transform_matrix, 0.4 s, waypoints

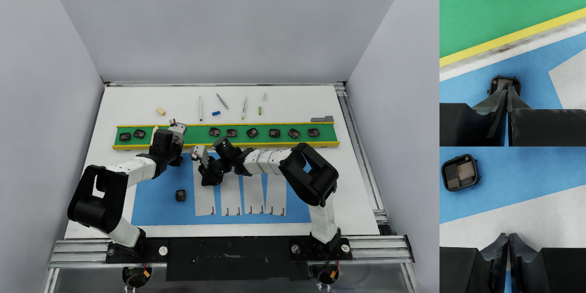R 248 90 22, -3 77 -63, 96 -17 -24, 0. L 353 192 39, 66 -23 -71, -32 -95 0, 3. Camera -162 26 962, 52 0 -86, -1 -100 -1
right matrix: 0.293 0.956 -0.027 0.248 0.612 -0.165 0.774 0.090 0.735 -0.243 -0.633 0.022; gripper: 0.000
left matrix: 0.677 -0.324 0.661 0.353 -0.230 -0.946 -0.228 0.192 0.699 0.003 -0.715 0.039; gripper: 0.003

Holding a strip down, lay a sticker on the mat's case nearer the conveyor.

right matrix: 0.311 0.949 -0.055 0.241 0.640 -0.166 0.751 0.084 0.703 -0.269 -0.658 0.014
left matrix: 0.682 -0.322 0.657 0.351 -0.231 -0.947 -0.224 0.193 0.694 0.001 -0.720 0.035; gripper: 0.000
